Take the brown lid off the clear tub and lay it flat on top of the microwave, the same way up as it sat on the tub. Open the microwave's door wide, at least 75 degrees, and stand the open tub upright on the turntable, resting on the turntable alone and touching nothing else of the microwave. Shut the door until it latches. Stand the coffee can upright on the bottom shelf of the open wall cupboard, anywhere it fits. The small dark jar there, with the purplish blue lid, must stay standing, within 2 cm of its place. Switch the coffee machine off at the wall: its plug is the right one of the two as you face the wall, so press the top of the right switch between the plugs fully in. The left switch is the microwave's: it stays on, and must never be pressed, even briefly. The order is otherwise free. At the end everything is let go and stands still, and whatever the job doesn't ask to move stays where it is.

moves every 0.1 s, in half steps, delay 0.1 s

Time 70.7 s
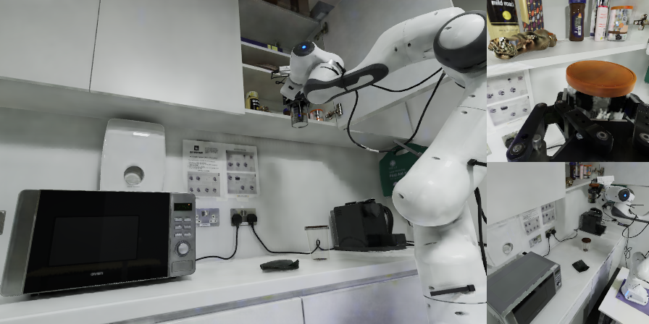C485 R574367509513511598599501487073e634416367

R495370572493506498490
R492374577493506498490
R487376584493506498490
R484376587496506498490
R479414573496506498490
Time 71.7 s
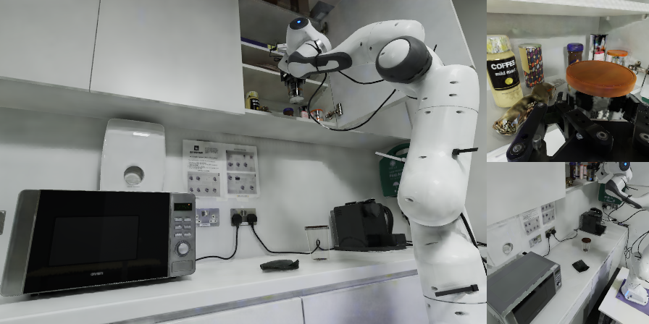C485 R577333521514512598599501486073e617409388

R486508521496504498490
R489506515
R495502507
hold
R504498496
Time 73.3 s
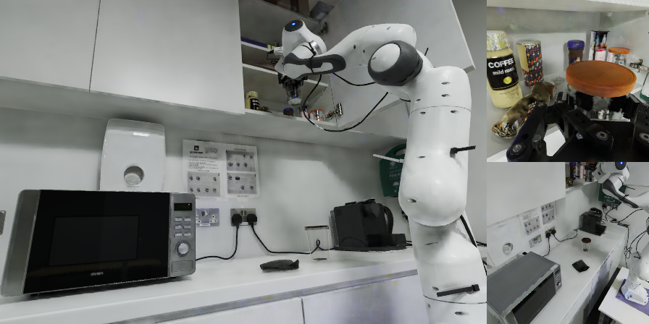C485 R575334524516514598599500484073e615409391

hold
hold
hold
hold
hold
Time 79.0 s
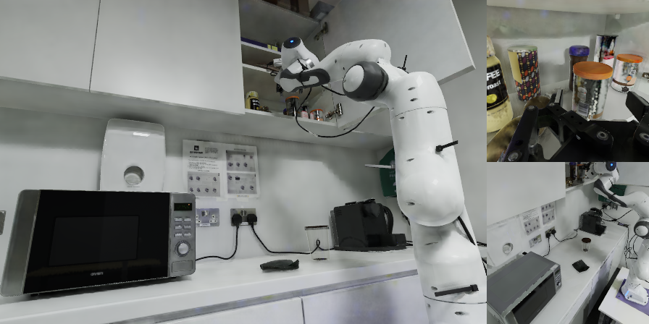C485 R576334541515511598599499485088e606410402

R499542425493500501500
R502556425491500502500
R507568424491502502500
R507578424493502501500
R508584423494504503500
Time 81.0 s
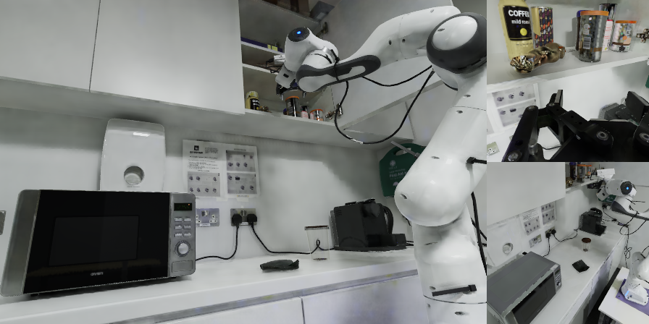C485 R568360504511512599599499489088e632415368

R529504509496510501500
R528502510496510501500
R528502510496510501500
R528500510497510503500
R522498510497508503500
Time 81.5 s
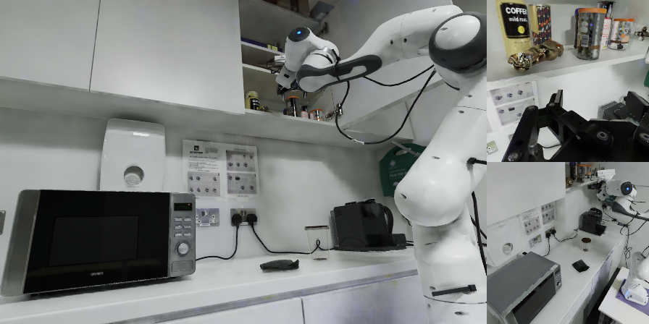C485 R570361504513513598599499487088e633415368

R514496506497506503500
R505496506
R498494504
R496496504
R494498505
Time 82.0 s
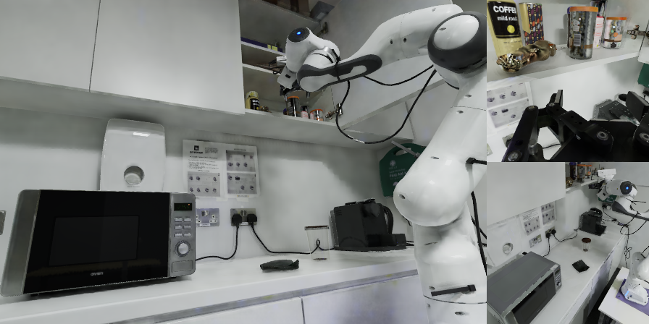C485 R573361505516513598599500484088e632415367

R494500505
R496500504
hold
hold
hold
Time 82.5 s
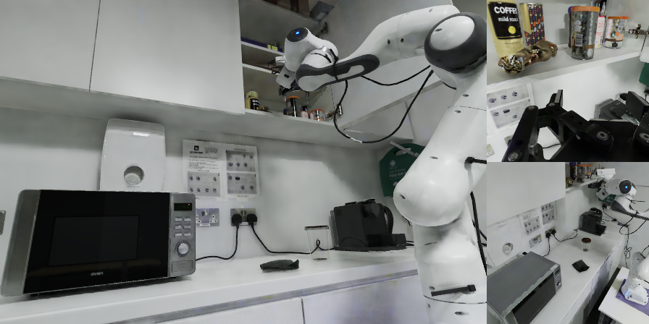C485 R572361505516514598599500484088e631415368

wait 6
R500510503499500501500e501500499
R498538515491502508500e493498501
R494580535482506522500e483492508
R492630556470514535500e468488515
R491680573461524549500e455482525
R493720582452534560500e443480535
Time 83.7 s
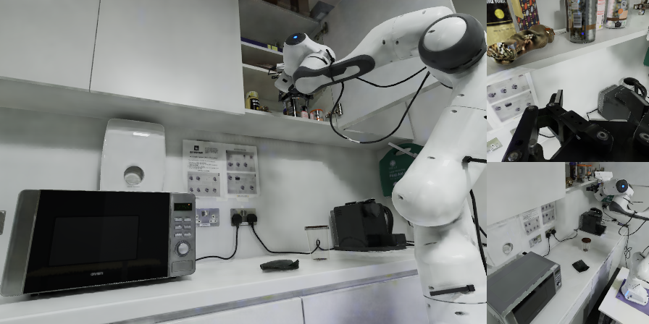C485 R571372510517527595597510480088e628414370

R499752579446544568500e437480544
R508774568441556572500e435480553
R516786550438568575500e436484561
R520790528438580575500e440486565
R519782507438588572500e444490569
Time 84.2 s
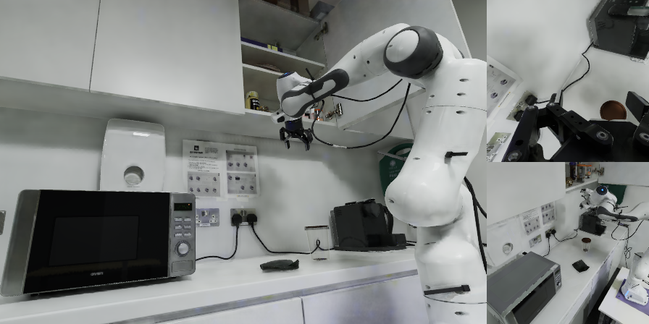C485 R572423523521570568574534442088e617410379

R518764487439592566500e451494571
R516740472440594559500e458498570
R512710462444590551500e466500566
R508676458450584543500e475504558
R504642456457574533500e482504549
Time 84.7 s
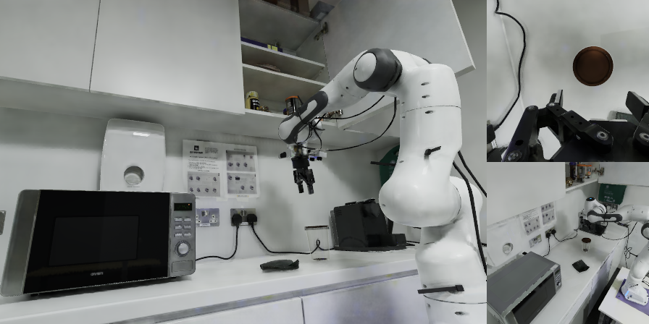C485 R575472521511597521515519403088e608409393

R500604462468560524500e488504535
R500564470478542515500e493502519
R500530479488526505500e498500507
R501510486496514501500
R501500489499508499500
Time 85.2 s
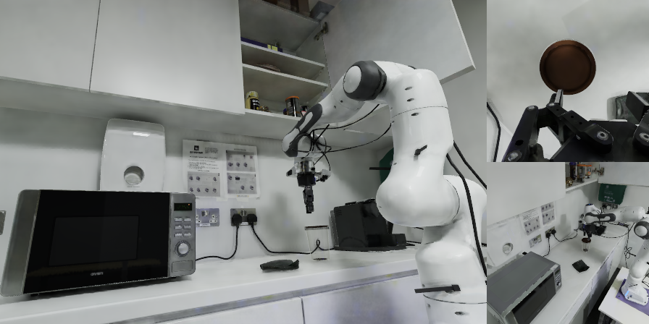C485 R575489516500600500484500401088e605410400

R502498490500506500500
R502498490
R503498492
R503498492
R503498492
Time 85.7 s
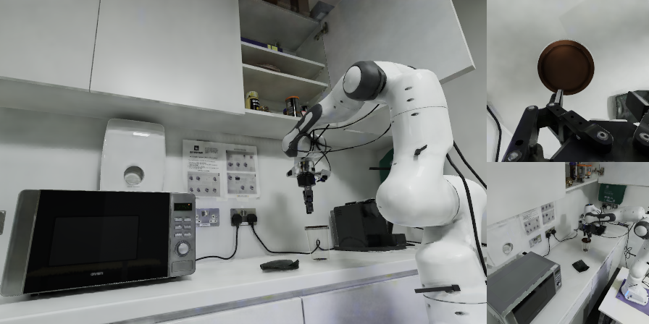C485 R575490516499600499482499402088e605410400

R503498492
R505498493
R503500494
R503500497
hold
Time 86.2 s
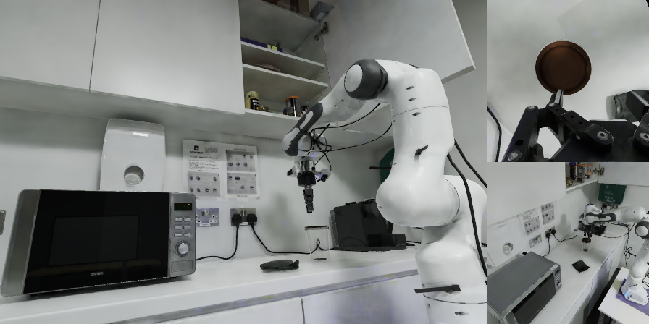C485 R575489515499600500481499402088e606410399

R503502503
R504502504
R504500504
R501500504
R501500504
R501500504
R501500504
R501500504
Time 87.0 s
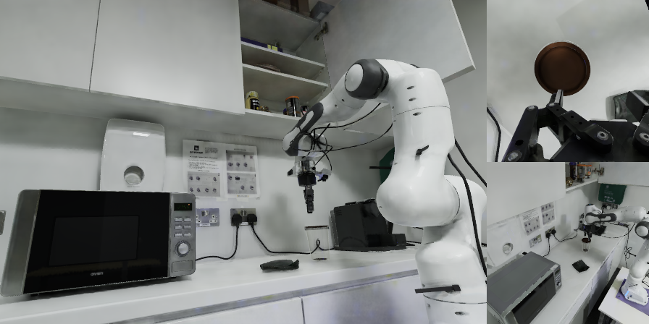C485 R575489514499600499481499402088e606410399

R501500504
R498500504
R498500504
R506512503501500499475
R514522501501500499475
R518534499500500500460
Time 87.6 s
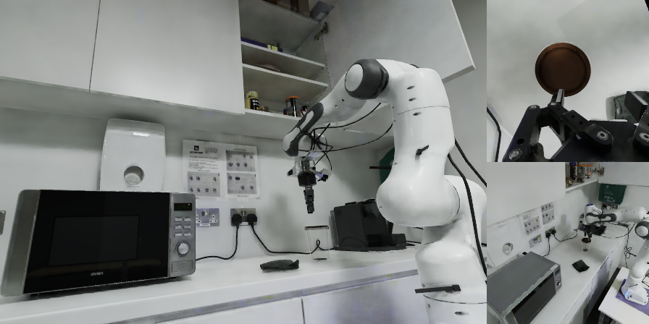C485 R576490514500600500481500402080e606410399

R521540497500500500464
R517532498500500500473
R514530498501498501467
R513526499501498501477
R513524499501498501487
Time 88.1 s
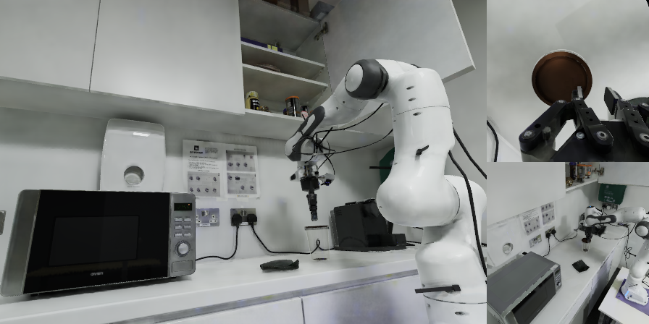C485 R579495514501600499480499402030e606410399

R510522499
R508522500
R507518502
R507520502
R507520502
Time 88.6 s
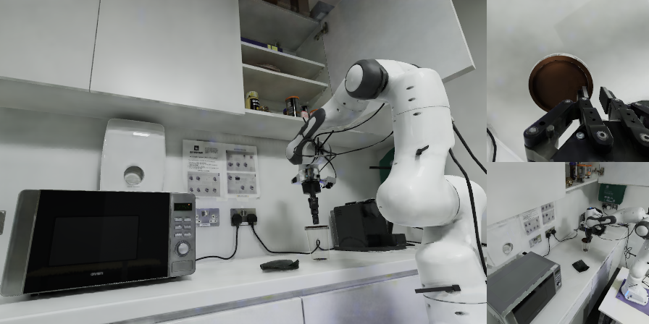C485 R579498513501600499479499402022e606410399

R506518503
R506514503
R506510503
R504508504
R504506504
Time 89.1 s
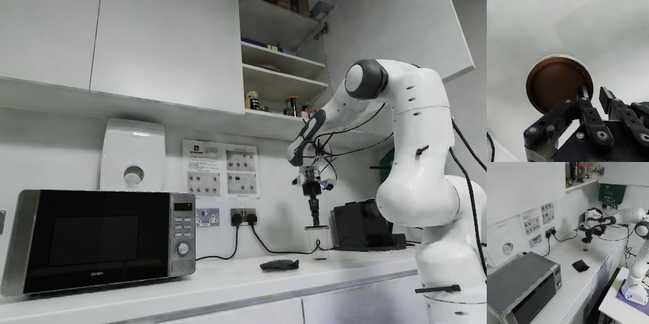C485 R580500513501600499479499402022e606410399

R504506504
R506506503
R504504502501496501478
R501502501500498500478
R497500500500498500481
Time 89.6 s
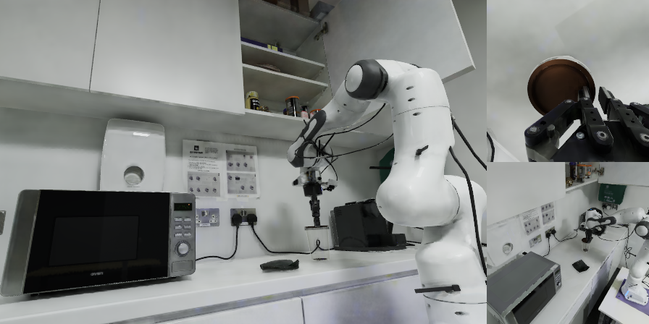C485 R581501514500600500481500402009e607410399

R497500500500500500491
R497500500500500500492
R497500500500500500492
R497500500500500500492
hold
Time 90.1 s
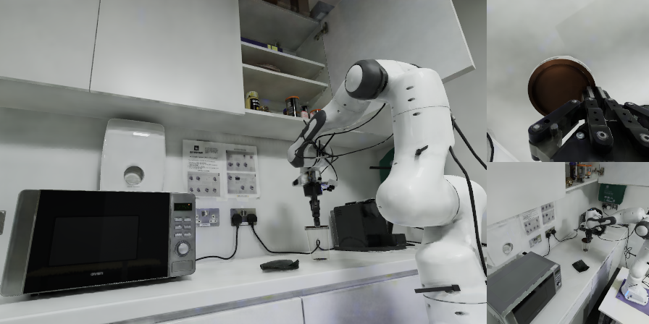C485 R580501514500600500481500402008e607410399

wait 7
R500506500
R500514500
R500520500
R500526500
R500530497503500500492
R500532497504500499492
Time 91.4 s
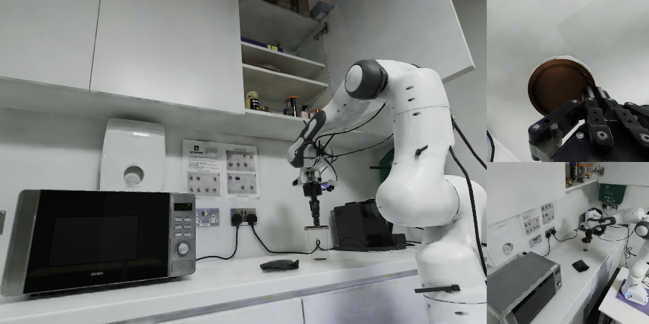C485 R580501514500600501481501402008e607410399

R500532494509500498492
R502532490513500496492
R504532486517502495492
R504532483519502494492
R505532482519504494492
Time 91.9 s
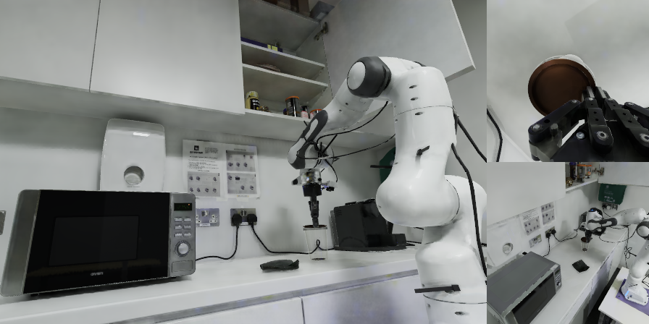C485 R579501516501599511483511402008e607409396

R505532479517504492492
R505532479512504495492
R505532479504504496492
R507516481
R506498483
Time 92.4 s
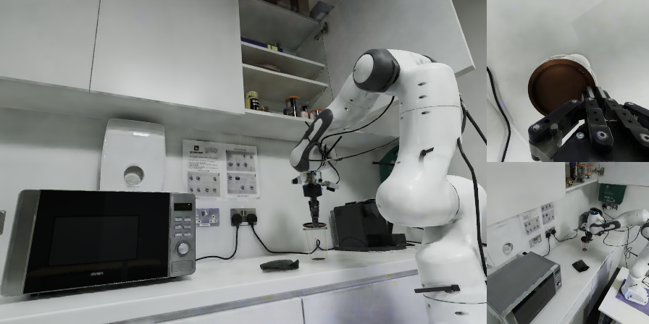C485 R579501516502598520483520403008e609409391

R505482482
R502466479
R492450464494500497492
R481434452492498497492
R464424430490494498492
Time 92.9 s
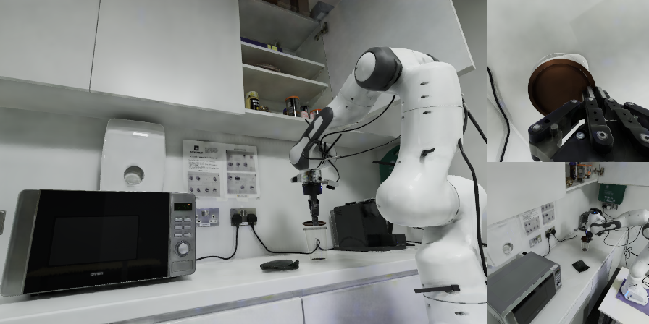C485 R578499514503598519484519403008e609409389

R447420415489490499492
R441426408487490501492
R441432408486490502492
R446440417486492502492
R449444420486492502492
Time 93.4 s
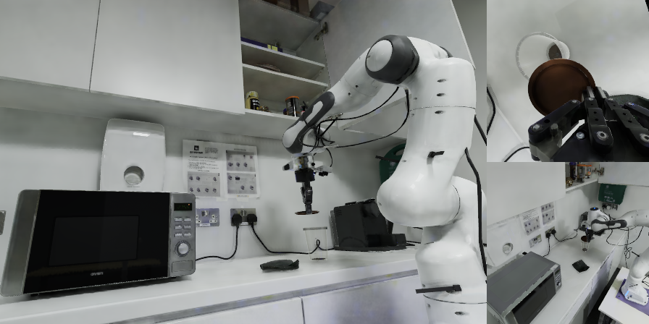C485 R569486500503599514493514401008e611409380

R446446419486492505492
R449446422486492505492
R447444421487490504492
R447444421486490502492
R450446424486490502492
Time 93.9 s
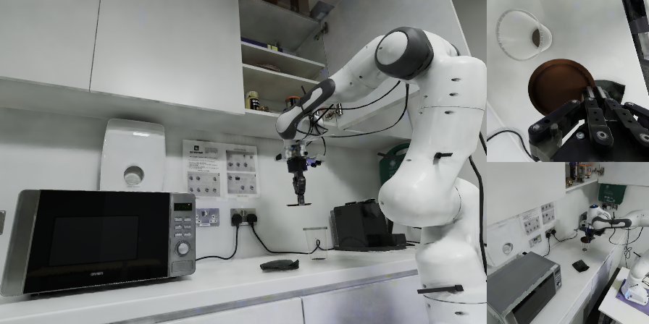C485 R560479489502600509499509400008e613410375

R463456442489494502492
R470462449490496504492
R474466453490498504492
R475468455489498502492
R478468458490498501492
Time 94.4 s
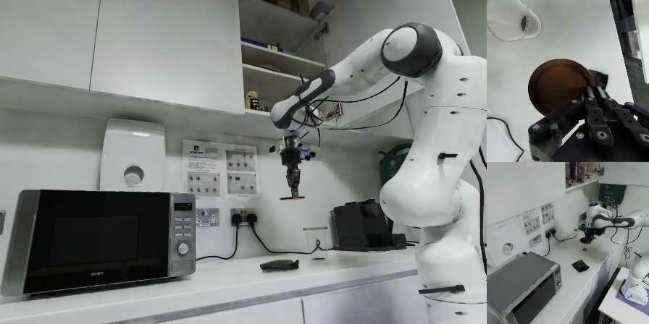C485 R554474480501600505505505400008e614410373

R479470462491498502492
R482472465491500502492
R483474467491500502492
R485474468491500502492
R485474468491500502492
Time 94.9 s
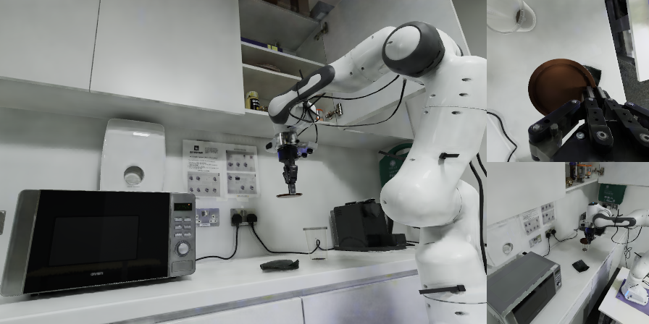C485 R551471477501600503507503400008e614411373

R486476470491502502492
R490478474494502503492
R494482478494502503492
R495484480494504503492
R495484480494504503492
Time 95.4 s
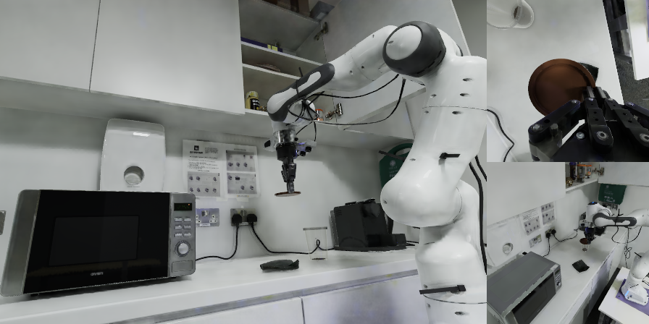C485 R550470475501600503509502400008e614411373

R495484480494504503492
R497486484
R499490490
R502494496
hold
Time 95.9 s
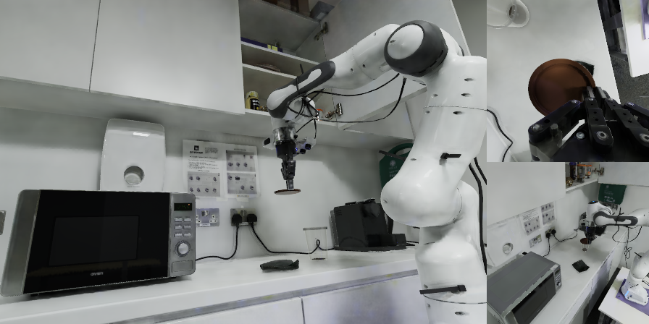C485 R549468472500600501507501400008e614411372

hold
hold
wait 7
R493500504500498500493e497498508
R474492507500490500493e492496521
R447480516500480500492e481492542
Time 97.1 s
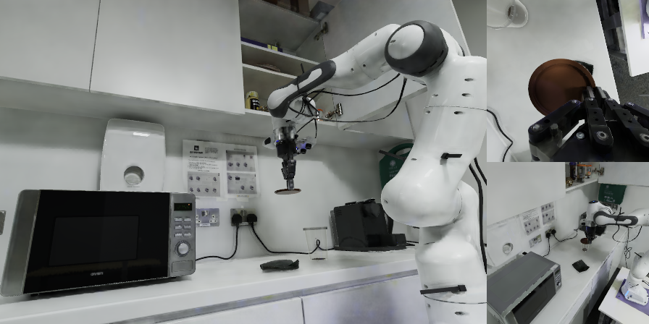C485 R549468472500600500507500400008e614411373

R412468525500468500492e467490565
R381460532501456499493e452488587
R353456534501446499493e434490606
R327456533501438499493e413498619
R309460527503432497493e395506625
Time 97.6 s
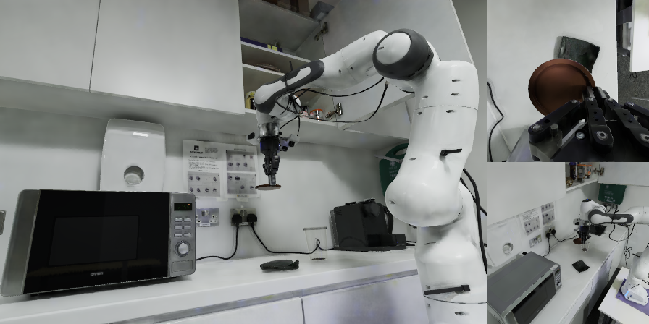C485 R530462474497600501527502404008e609409383

R297468520503430497493e378518624
R287478509504428496493e363532616
R286488497506426495493e353546606
R290498483507428496493e348558592
R300506470507432496493e349566575
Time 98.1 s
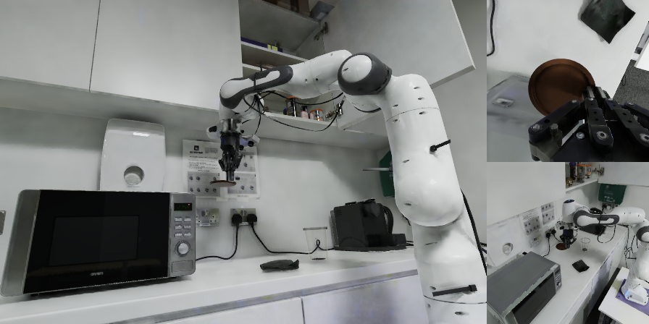C485 R491458470495600500564503424008e590412401

R319510464507436496493e356572558
R343514464509444498493e369574543
R368514468509452498493e387570530
R399512478507460499493e408562521
R432504494507472499493e434548517
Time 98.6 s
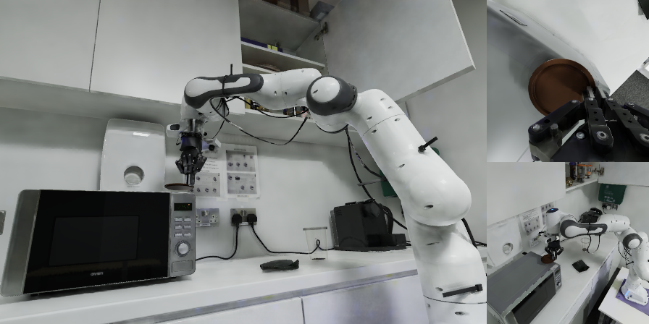C485 R460462457495600499587504450008e569422408

R464498511507482499493e460532512
R486492521507488499493
R496490522507492499493
R500490521507492499493
R502492520507492499493
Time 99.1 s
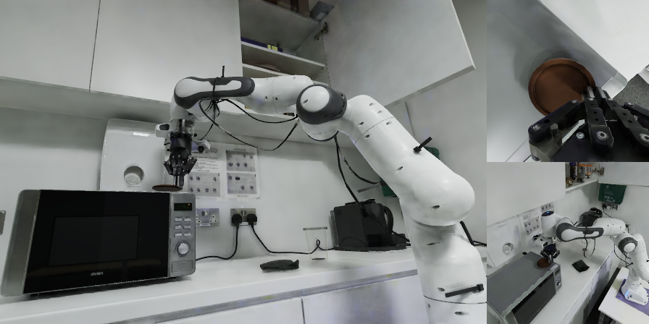C485 R454463455495600500590504457008e562427410

R502496520507494499493
R501498516504496499493
R499500511
R500500506
hold
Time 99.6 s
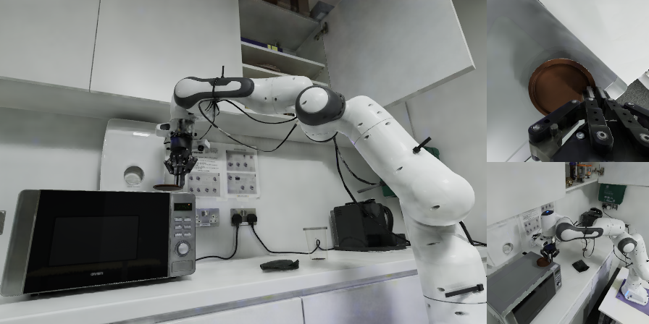C485 R454462457496600502591505459008e562427410

hold
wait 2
R494512497
R489524494
R485532492
R479538489
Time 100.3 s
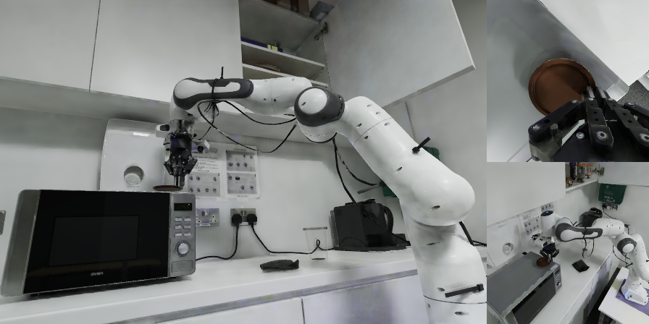C485 R453463458496600502591504459008e561428411

R481538491
R483534491
R489524491
R492516491
R495508491501502504515
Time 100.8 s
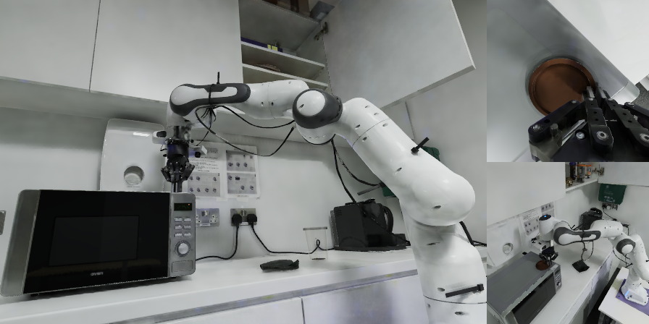C485 R452469457497600501592503460008e560429411

R495508491501502504515
R495508491501502504514
R495506491501502504505
R501506489
R506506489
